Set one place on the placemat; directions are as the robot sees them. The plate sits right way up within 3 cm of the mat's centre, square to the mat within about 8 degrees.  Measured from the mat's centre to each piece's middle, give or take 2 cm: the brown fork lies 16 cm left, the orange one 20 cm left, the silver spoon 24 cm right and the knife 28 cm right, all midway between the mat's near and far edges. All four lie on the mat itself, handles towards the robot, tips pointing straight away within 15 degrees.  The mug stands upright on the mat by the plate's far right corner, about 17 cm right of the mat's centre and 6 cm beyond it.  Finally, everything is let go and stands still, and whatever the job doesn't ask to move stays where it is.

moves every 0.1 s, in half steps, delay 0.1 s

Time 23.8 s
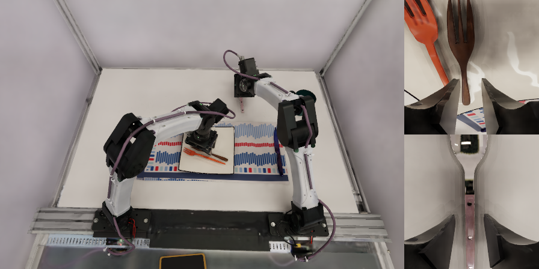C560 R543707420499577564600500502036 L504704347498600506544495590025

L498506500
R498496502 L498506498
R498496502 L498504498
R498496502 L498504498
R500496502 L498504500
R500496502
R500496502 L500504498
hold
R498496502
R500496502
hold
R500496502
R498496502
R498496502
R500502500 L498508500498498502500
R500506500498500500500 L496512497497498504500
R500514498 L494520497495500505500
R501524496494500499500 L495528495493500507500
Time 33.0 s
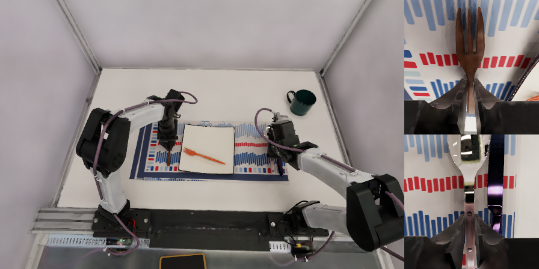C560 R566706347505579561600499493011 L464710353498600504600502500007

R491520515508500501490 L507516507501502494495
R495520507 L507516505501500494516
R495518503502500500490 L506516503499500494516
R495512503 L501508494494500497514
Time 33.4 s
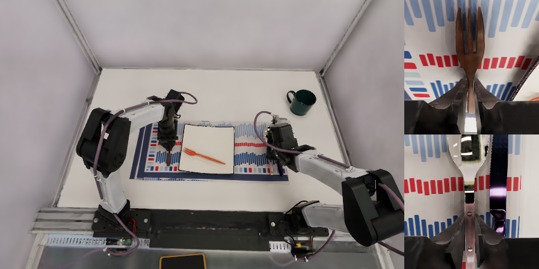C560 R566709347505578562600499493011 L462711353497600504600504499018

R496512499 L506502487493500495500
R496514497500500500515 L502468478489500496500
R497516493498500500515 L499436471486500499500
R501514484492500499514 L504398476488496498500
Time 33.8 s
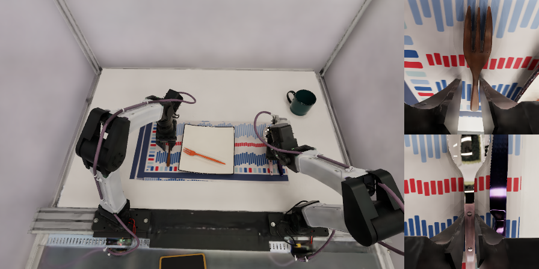C560 R565709348504578563600500493023 L461710351495600500600505500021

R510514469485502495500 L514364492497490495500
R515486460479500492500 L531364510511470494500
R519458451475500489500 L543376512517450497500
R518418456477498490500 L561416501517424497517
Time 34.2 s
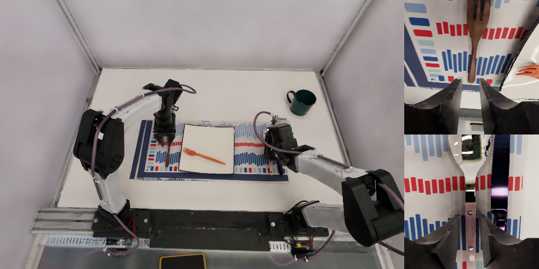C560 R566708344506581558600498493025 L464695352496600501600504508021

R512384478489494494500 L575448491514402499517
R509366506496490499500 L585468481513384498512
R509366520495484503500 L595470480513374498500
R532378550497486506511 L601472482513372496500
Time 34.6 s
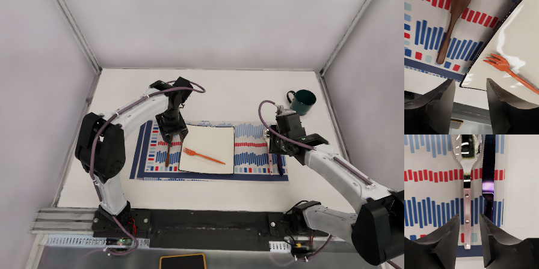C560 R567689347505580559600498495025 L475692348493600502588506548037

R549386576499488506511 L602474484515374495500
R575422601497494504508 L594486488513390494500
R589452614498496502500 L583498489511404496500
R595480615496498501500 L560504495507432495500
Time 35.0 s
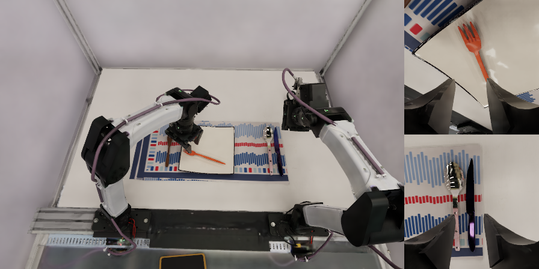C560 R580673362506579561600500491035 L490691343492600502556502583037

R598494611493500503500 L545508498505452497500
R598496609495500503500 L526502505503474496500
R598494609495500503500 L513498504501490496500
R598494609495500503500 L509494506
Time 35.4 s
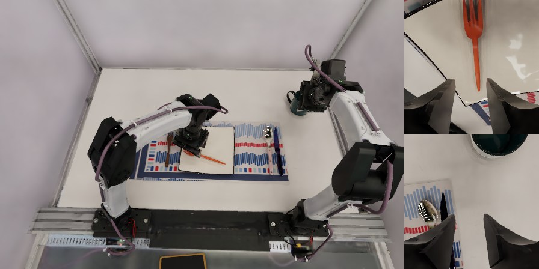C560 R598674380510582556599499484035 L494694341491600501542503591037

R600498611495502503500 L509492506
R589506603497502504500 L509492506
R581514594499502504500 L509492506
R557518569 L509492506
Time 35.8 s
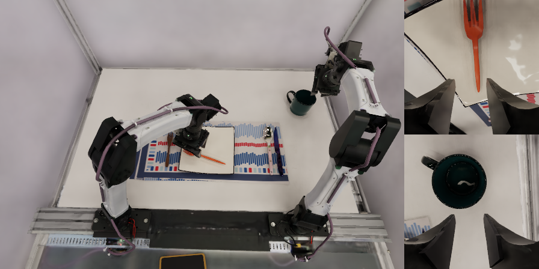C560 R613675396513582555598499480035 L494694341491600501542503591037

R539514554502498502500 L509492506
R515506529 L509492506
R501498516502500502500 L507492505
R494492509 L505494505
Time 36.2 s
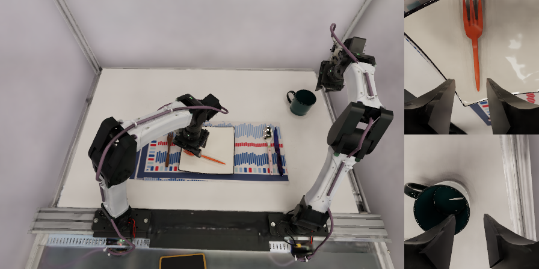C560 R620679403514583554597499477035 L495693341492600501542503591037

R494490509 L504496503
R497494508 L502496502
R497494508
R499496508
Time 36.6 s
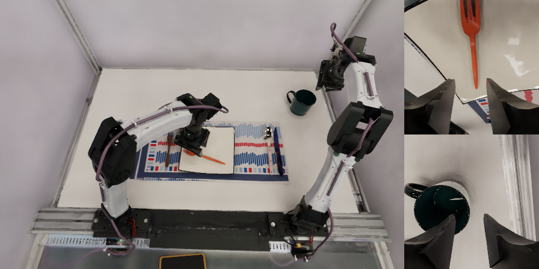C560 R621678404514583555597499477035 L495693341493600501542502591037

R497498506
R498502502
R496502499
hold
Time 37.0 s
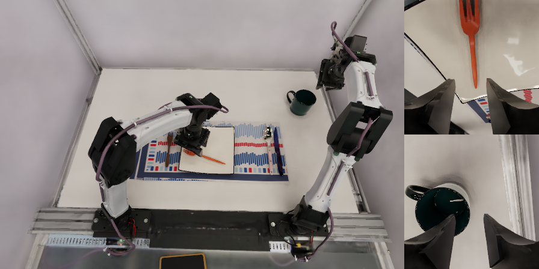C560 R620677405514582555597499477035 L495693341493600501541502591037

hold
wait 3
R501502506506498499500 L505508507504496499500
R502502513513498498500 L512514514509494496500
R501524508514498499500 L513536517511494496500
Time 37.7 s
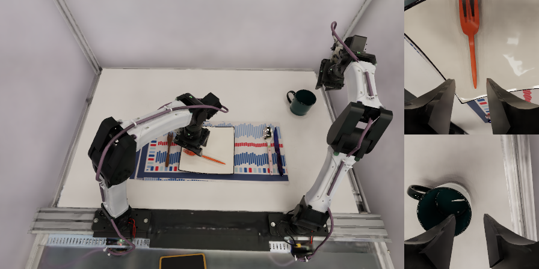C560 R620678405513582556597500478035 L496693342493600502541501591037

R500538500514500499500 L510558514511496498500
R498540498515500497500 L497576504506498503500
R502526502517500495500 L492582497501500506500
R503512509517500495500 L489576494499500508500
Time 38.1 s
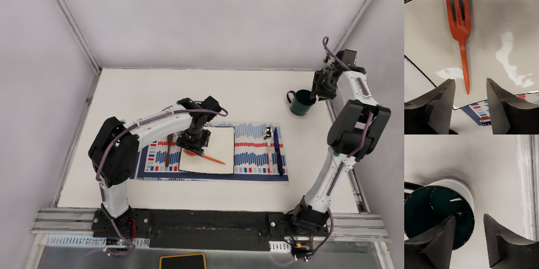C560 R619692402510584553598502478035 L497699343496600504539498592037

R503508507513500496500 L486568489496500511500
R501502504511500498500 L484556489496500511500
R502502502509500497500 L484550489496500511500
R500506498504500499500 L482548487496500511500
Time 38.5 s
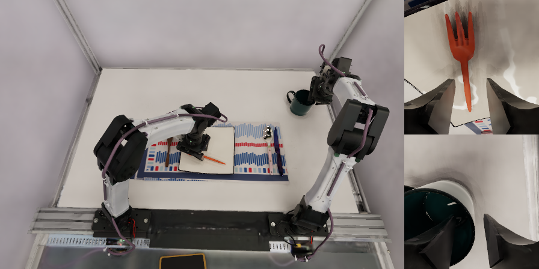C560 R618699402510584554598502478035 L496707343493600502538501592037

R500508498 L482550487496502511500
R500506498 L482542487496502511500
R501506496 L480544484496502511500
R501504496 L480544484496502511500
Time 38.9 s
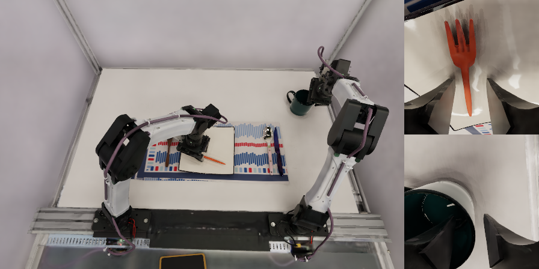C560 R618700402510584554598502478035 L496708343493600501538501592037

R500500498502500498500 L480546484496502511500
R500498498502500498464 L480546484496502511463
R500498498502500498464 L480546484496502513463
R501498496502500498476 L478546484496502513475
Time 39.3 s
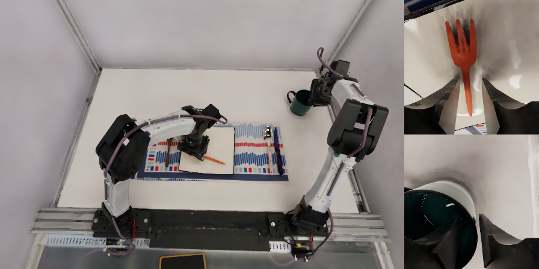C560 R618701402510584554598502479008 L496708342493600501538502592006

R500498498502502500492 L475546483495502515495
R501500494500502500492 L471534481493500515495
R499500492498502500492 L467524478493500517495
R498488487 L466494476493502517495
R497474483496502501492 L466466476493502515495
R499446484496502499492 L473440483498502512495
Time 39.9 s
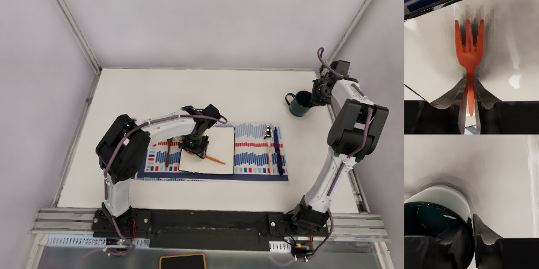C560 R618701402510584554598502478008 L496708342492600500538503592006

R501418486498502498492 L481414491501502506495
R503406496505500495492 L498412502507504497495
R509392518516500491492 L509416508510506492495
R512400526520500489492 L504440501507506493495
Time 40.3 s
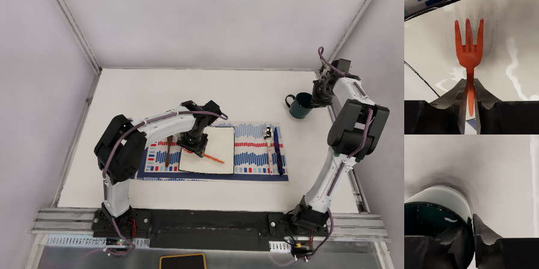C560 R617699398509587548597502478008 L495702342491600500538504592006

R510408524520500489492 L498458498505504497495
R511416520520500491492 L495468495
R509420518518500491492 L495470495
R509420518518500491492 L495470495
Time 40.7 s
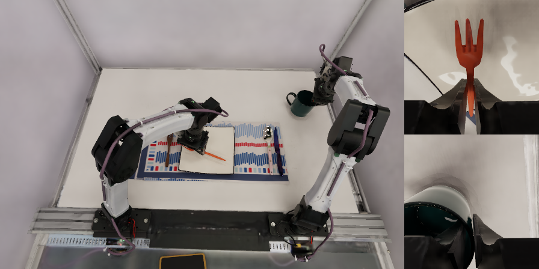C560 R618697399510587549597502477008 L496699342492600501538502592006

R509420518518500491492 L497470495
R509424518518500493492 L497472495
R507436518515498495492 L498478498
R504464511511498496492 L500488500
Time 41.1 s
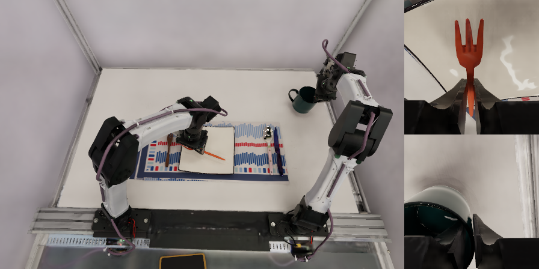C560 R619690400512584553597500477008 L495696342493600502538501592006

R501496504
R498522498
R498530498 L500504500
R498528498 L502504500
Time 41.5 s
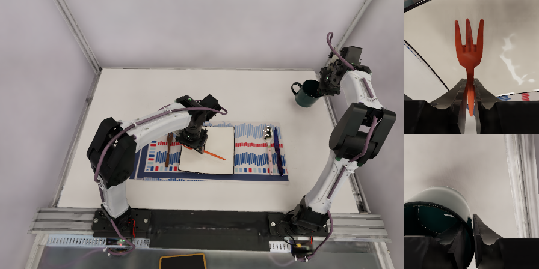C560 R619684402514581558597500477008 L495695342493600503539500592006

R498528498 L502504500
R498526498 L502504500
R498524500 L502504502
R500518502 L500504502
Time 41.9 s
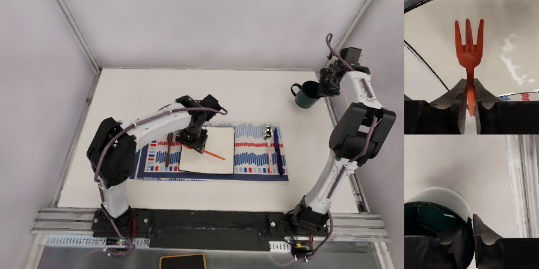C560 R619685401514581557597500478008 L495695342493600503539500592006

R500514502 L502504502
R500512502 L502504500
R498510500 L502504500
R498506500 L502504500
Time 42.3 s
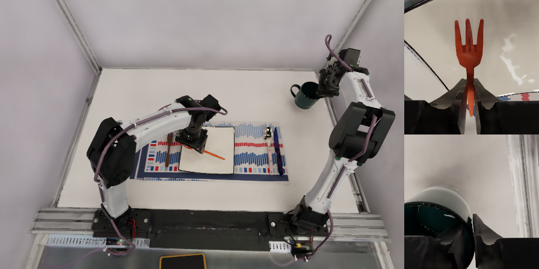C560 R619686402513581557597500478008 L495695342493600503539500592006

L500504502
L502504502
L500504500
hold
R494498497500508500492 L489504504500520500495
R489496494502516498492 L478504508500538500495
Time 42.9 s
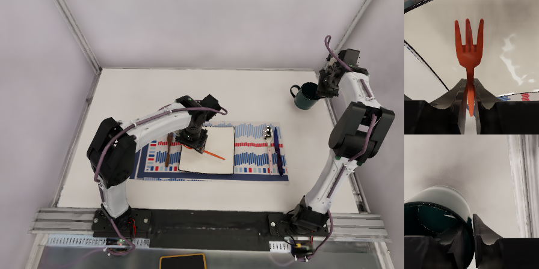C560 R619687402513582556597500478008 L495695342493600503540500592006

R468496476502524498492 L456504517498566500495
R444492460503530496492 L433506524498586498495
R411474439503534496492 L403506533498606498495
R394444432509538494492 L384508534498620498495
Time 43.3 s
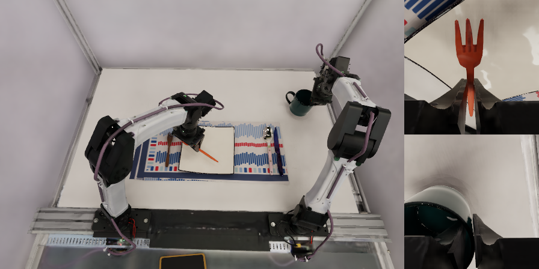C560 R612697394516586548595499470008 L487696346493600504566502575006

R389428429514540492492 L377500539501628494495
R390434423514542490492 L378492543504628491495
R395452416512544492492 L388494547508620489495
R397470406506544491492 L397500551510610490495
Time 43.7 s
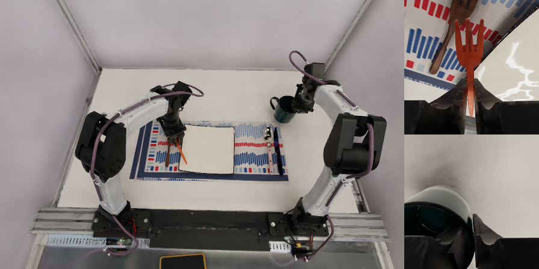C560 R593691385522585548592498461008 L469697352495600504593504538006

R400478403503544492492 L423520543510584492495
R402478401501544492492 L444534541510562492495
R406480414505540493492 L471552523508538491495
R410484423509536494492 L488562512503520492495
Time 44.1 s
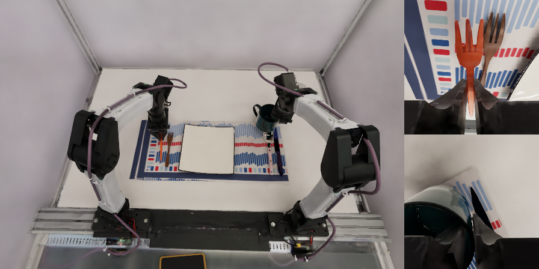C560 R570691371528585544587497450008 L455700359498600508600502501006

R430506439509530494492 L500564502499510492495
R450526452510522492492 L504558499497504493495
R484532467506518491492 L504546499499502492495
R506528481506514489492 L505540497499502492495
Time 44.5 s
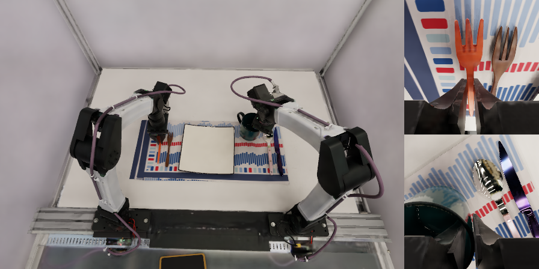C560 R556696363529586543584499446008 L454708359498600507600502497006

R518522493504512487492 L503534494499502492495
R521524496502508486492 L503530494497500493495
R524526488499506484492 L503524494497500493495
R526528478495506483492 L503520492497500493495
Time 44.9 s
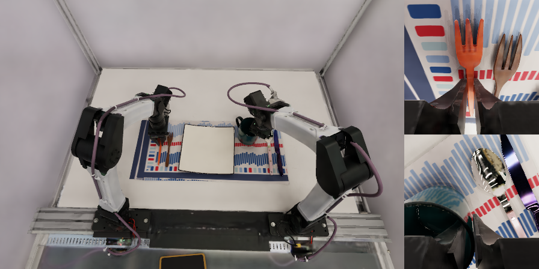C560 R556700362529586542583499445008 L454711358498600507600502497006

R527520476493504482492 L503520492497500493516
R527522474491504482492 L501520492497500493516
R527522474491506482526 L501518486495500495514
R529522475491506482526 L507518481491500492500
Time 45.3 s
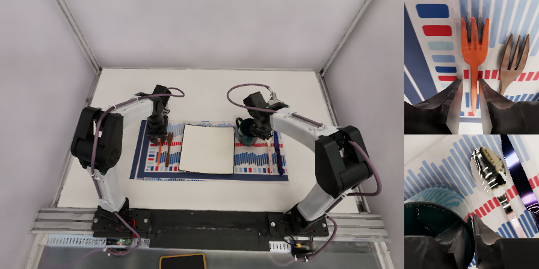C560 R556700362529585543583499445009 L453711358497600507600503497020

R530522469489504482523 L505498470487500494500
R533520461485504479500 L501476460482500497500
R539498454482504478500 L502438458482502497500
R542478447478504476500 L501400462484502497500
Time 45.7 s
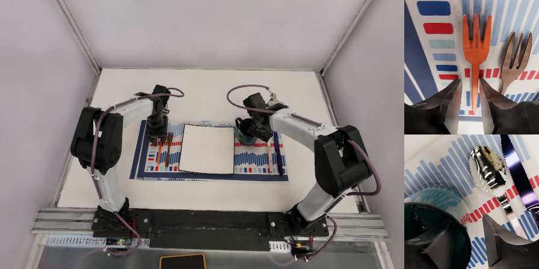C560 R556701361530586542583498445033 L452709355495600501600505497020

R544440445476504475500 L506370491503504496500
R543400451478502476500 L509352508519506497500
R540368458482502476500 L512346514541514495540
R542354461486502477500 L513348519558520494540
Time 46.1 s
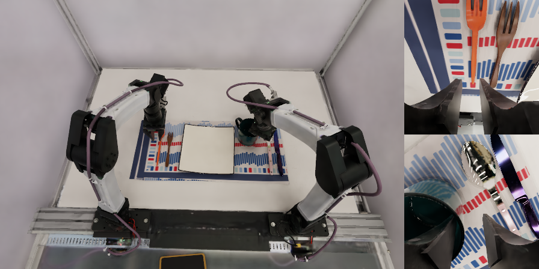C560 R557692359532587537583493445033 L453691358497600508600504496030

R540354469489502480500 L513348506576526493540
R537360474491500482500 L513346498589530492527
R526386482496488487500 L511376486581528490523
R510410490499476494500 L511402486569526490512
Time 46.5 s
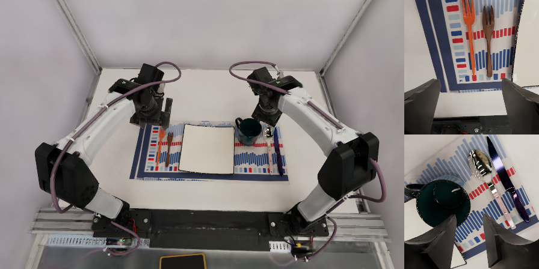C560 R555673362530586541583497445033 L455671356503592539599503485079

R507448481501454494500 L509448494545516490500
R505464474507434495500 L511486494522508492500
R512470455513414496500 L512504500509504494500
R520476436517400495500 L511504506507502495500
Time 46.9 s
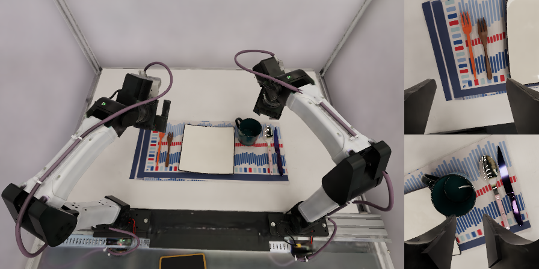C560 R554664361516584551595502468033 L455663352510582556598503478084

R526482434516408493540 L510498510509502494500
R527490438514420492540 L510496510509502494500
R526500456506450489540 L510496510509502494500
R529514465500476490514 L510494510509502494500
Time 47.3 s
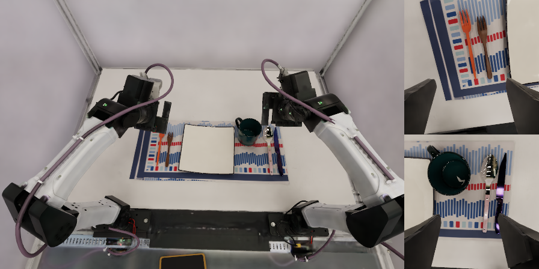C560 R558660351493578562600504505075 L455663352510582556598503478084

R520518477496490489509 L510494510507502493500
R517520483494498491500 L509492508507502495500
R515514486494500491500 L508494503
R514510488495500493500 L504500501
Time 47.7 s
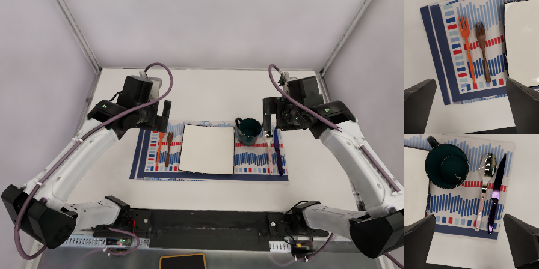C560 R559661350492578562600503509084 L456662353512579560598502478084

R514510488495500493500
R514510488495502493500
R512510488495502493500
R512510488495502495500
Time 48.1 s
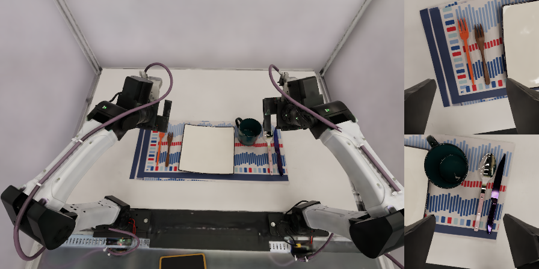C560 R559661350492579561599502510084 L456662353512579560598502478084

R512508490495502495500
R510506492497502495500
R507502493
R505502497
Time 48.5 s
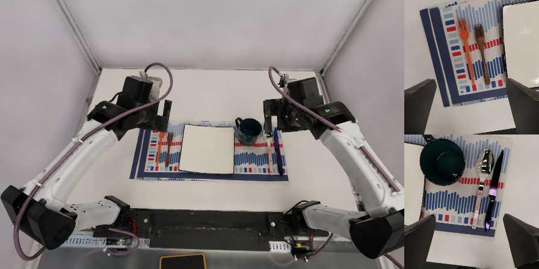C560 R561662349494580560600500510084 L456662353512579560598502478084

hold
hold
hold
hold
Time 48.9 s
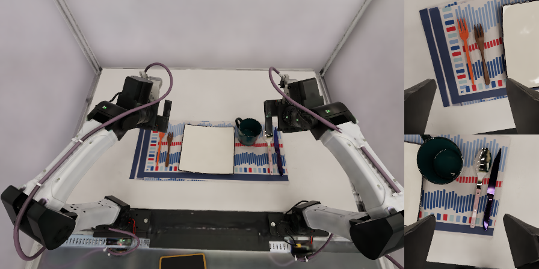C560 R561662349495580560600500509084 L456662353512579560597502478084

hold
hold
hold
hold
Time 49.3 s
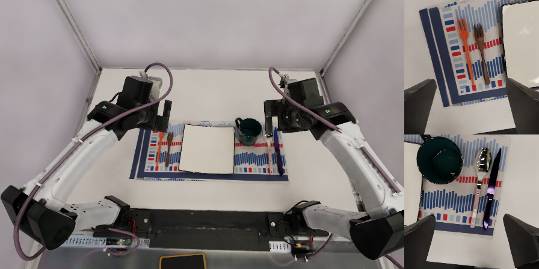C560 R561662349495580560600500509084 L456662353512579560597502478084

hold
hold
hold
hold
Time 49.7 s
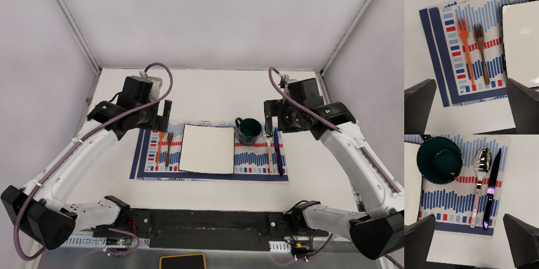C560 R561662349495580560600500509084 L456662353512579560597502478084

hold
hold
hold
hold
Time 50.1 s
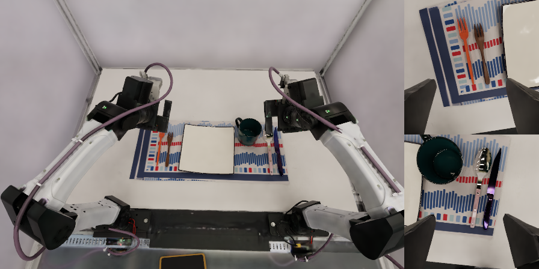C560 R561662349495580560600500509084 L456662353512579560597502478084

done
